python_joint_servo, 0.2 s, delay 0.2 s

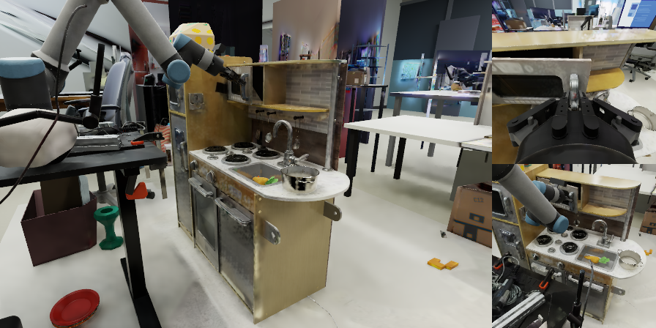R joints -193 -56 111 -206 -84 -3, 739 -6 408, 86 -10 -50, -11 -99 0, 17. Camera 150 -1117 437, 46 84 -30, 87 -48 0
arm.servo_j([-3.367, -0.972, 1.945, -3.588, -1.471, -0.052])
arm.gripper.move(0.017)

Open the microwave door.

arm.servo_j([-3.321, -1.008, 2.006, -3.613, -1.594, 0.017])
arm.gripper.move(0.000)
